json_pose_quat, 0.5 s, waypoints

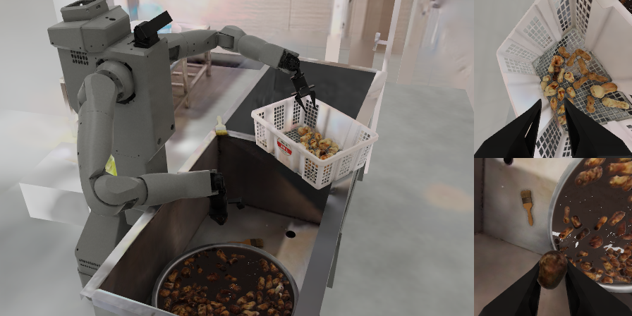R 440 -165 -104, 7 14 -99, 33 -94 -11, 32. L 674 303 200, 49 -22 -84, -83 -41 -37, 39. Camera 968 -1457 1149, -28 78 -56, 94 34 0
{"right": {"position": [0.440, -0.165, -0.104], "rotation": [0.063, -0.983, -0.165, -0.044], "gripper": 0.032}, "left": {"position": [0.674, 0.303, 0.200], "rotation": [0.047, -0.794, 0.540, -0.274], "gripper": 0.039}}

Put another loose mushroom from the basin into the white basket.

{"right": {"position": [0.477, -0.071, 0.022], "rotation": [0.116, -0.961, -0.209, -0.140], "gripper": 0.029}, "left": {"position": [0.586, 0.384, 0.273], "rotation": [-0.048, -0.848, 0.386, -0.360], "gripper": 0.040}}
